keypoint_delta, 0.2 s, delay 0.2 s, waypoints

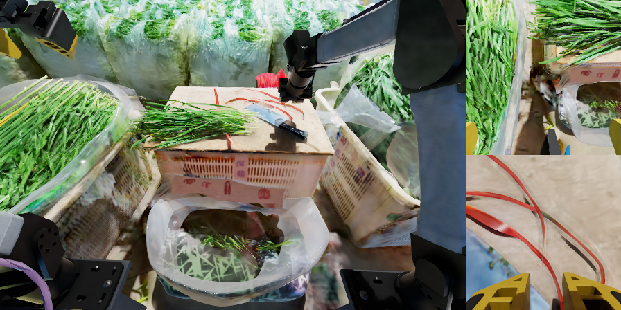R 201 326 622, 8 79 61, 99 -1 -12, 19. L -334 98 365, 3 89 45, 100 -2 -5, 93. Camera 404, 0 69 72, 100 0 0

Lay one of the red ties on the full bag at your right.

R493499514511493509502493508
